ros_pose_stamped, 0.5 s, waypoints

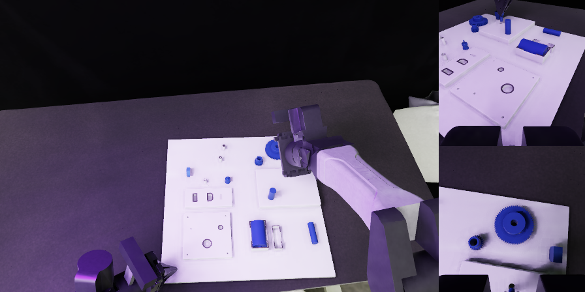R 442 -207 58, 57 5 -82, 9 -100 0, 9. L 244 89 17, 45 -80 -39, -87 -49 0, 0. Camera 14 7 814, 57 -6 -82, -11 -99 0
right_pose: {position: {x: 0.4421, y: -0.2073, z: 0.0584}, orientation: {x: -0.954, y: -0.041, z: -0.298, w: 0.012}}
right_gripper: {position: 0.0093}
left_pose: {position: {x: 0.2435, y: 0.0888, z: 0.0165}, orientation: {x: 0.718, y: -0.422, z: 0.478, w: 0.280}}
left_gripper: {position: 0.0000}

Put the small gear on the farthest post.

right_pose: {position: {x: 0.4480, y: -0.2070, z: 0.0674}, orientation: {x: -0.950, y: -0.045, z: -0.310, w: 0.014}}
right_gripper: {position: 0.0000}
left_pose: {position: {x: 0.2405, y: 0.0899, z: 0.0117}, orientation: {x: 0.727, y: -0.419, z: 0.471, w: 0.273}}
